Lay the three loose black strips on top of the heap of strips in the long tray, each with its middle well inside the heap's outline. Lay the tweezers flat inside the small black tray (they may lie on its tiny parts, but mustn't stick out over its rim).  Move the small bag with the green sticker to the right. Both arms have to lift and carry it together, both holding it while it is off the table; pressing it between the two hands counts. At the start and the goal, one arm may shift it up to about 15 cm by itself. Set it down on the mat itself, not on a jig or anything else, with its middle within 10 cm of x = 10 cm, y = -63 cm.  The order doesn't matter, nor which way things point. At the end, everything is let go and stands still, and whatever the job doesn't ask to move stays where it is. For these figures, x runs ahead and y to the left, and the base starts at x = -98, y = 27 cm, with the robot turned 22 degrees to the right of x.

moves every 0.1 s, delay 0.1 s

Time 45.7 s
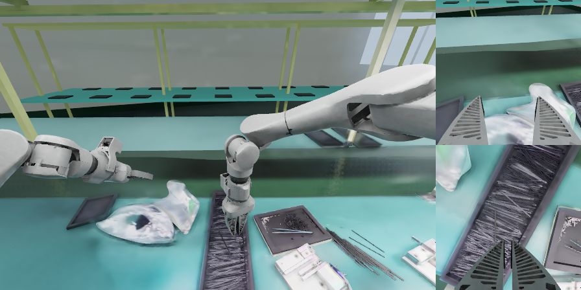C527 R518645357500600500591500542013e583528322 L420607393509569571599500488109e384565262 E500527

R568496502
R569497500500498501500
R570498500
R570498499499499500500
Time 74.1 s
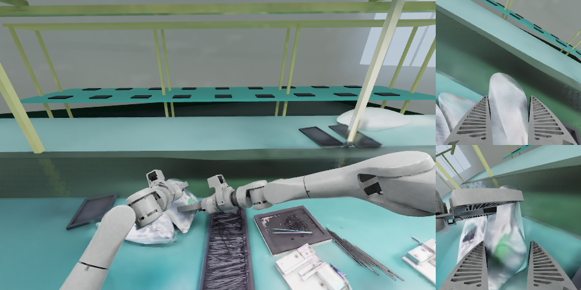C527 R465644390421552534558543569087e593563313 L453634408502555584588460525082e419603260 E500527

R502473502 L503472501500501499495
R501480503 L503478501501501499495
R501486502e505498498 L503485501501501500495e514505504
R501494501e503502498 L503494501500501500495e514505502
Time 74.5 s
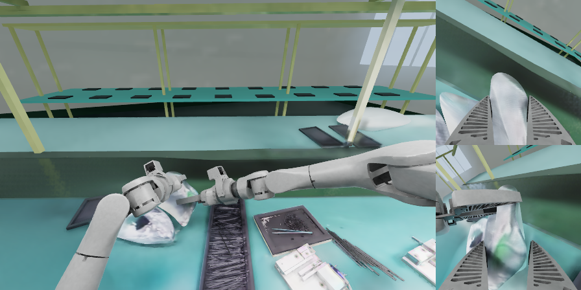C527 R465635391421552534558543569087e595558313 L453625408502555584588460524075e421604263 E500527

L505499500500501499495
R501502500 L504500500500500499495
L504500500500500500495
L503500500500501500508
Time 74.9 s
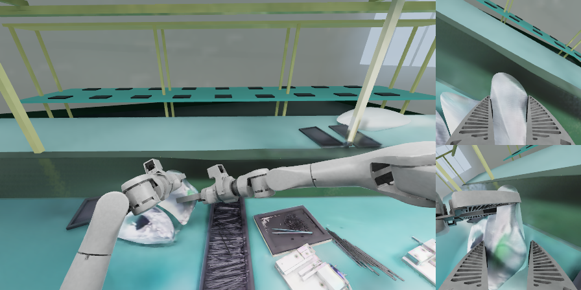C527 R465634391421552534558543569087e596558313 L453624408502555584588460525072e423605263 E500527

L503500500
L503500500
L503500500
L502500500
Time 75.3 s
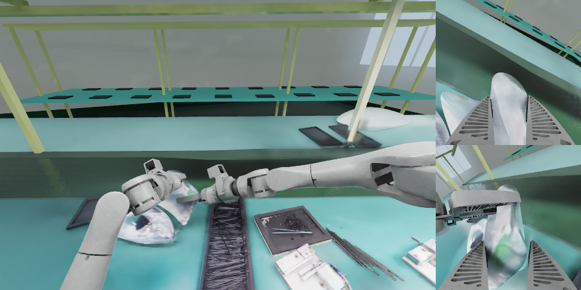C527 R465635391422552534558543569087e596558313 L453624408502555584588460524072e424605263 E500527

L502500500
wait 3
B501501494
B502502488
B502503483
B502503481
B502503480
B501503480
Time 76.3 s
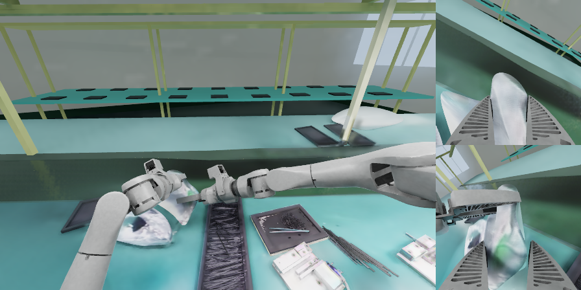C527 R466635391422552534559543569087e596558312 L454624408502555584589460524072e424605263 E500527

B501503481
B501504481
B501504481
B501504480
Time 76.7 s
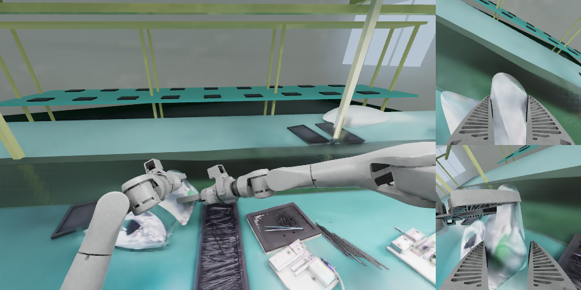C527 R466635391422552534559543569087e596558312 L454624408502555584589460524072e424605263 E500527

B501504480
B501503480
B501503480
B502503480
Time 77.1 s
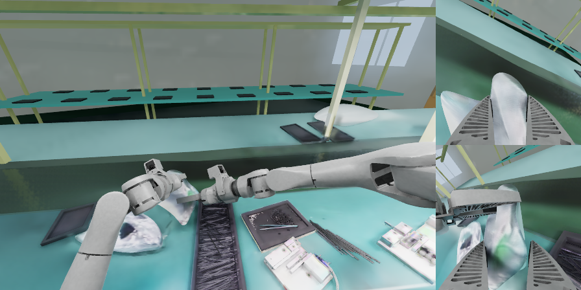C527 R466635391422552534559543569087e596558312 L454624408502555584589460523072e424605263 E500527

B502504480
B502504480
B501504480
B501504481
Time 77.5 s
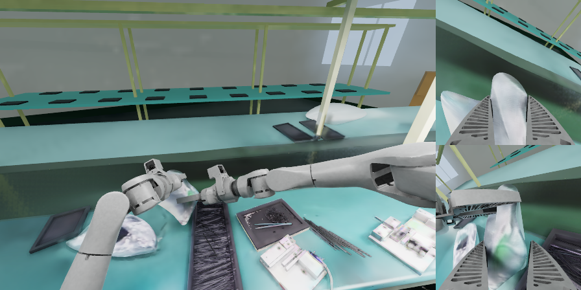C527 R466636389422552535559543569087e595560310 L454625406503555584589460523072e423606261 E500527

B501504481
B501504481
B502503480
B502503480
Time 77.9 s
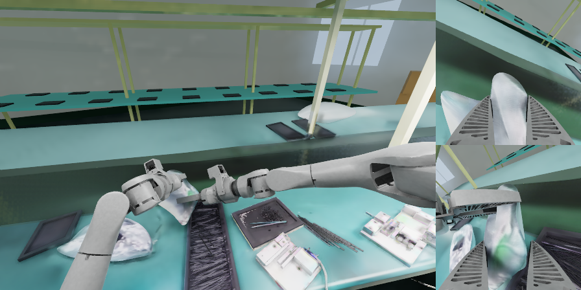C527 R466636389422552535559543569087e595560310 L454625406502555584589460523072e423606262 E500527

B502503480
B501504480
B501504480
B501504480
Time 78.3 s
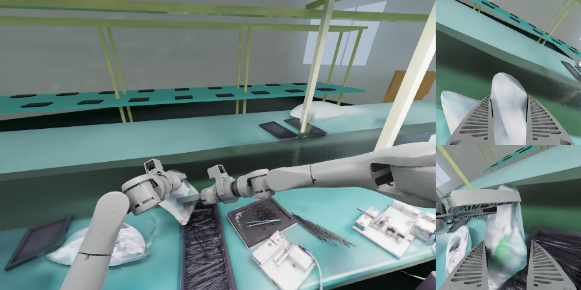C527 R466636389422552535559543569087e595560310 L454625406503555584589460523072e423606261 E500527

B501504481
B502504481
B502504481
B502504480
